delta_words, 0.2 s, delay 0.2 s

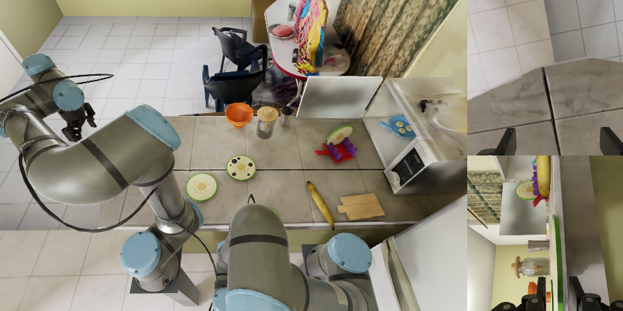R 107 993 313, 45 0 89, 0 100 0, 26. L -540 755 616, 0 100 0, 16 0 99, 79. Camera 997, 1 82 57, 100 -1 0

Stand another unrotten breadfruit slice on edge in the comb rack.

R right 2 away 5 tipaway 0 open 1 L right 0 open 1
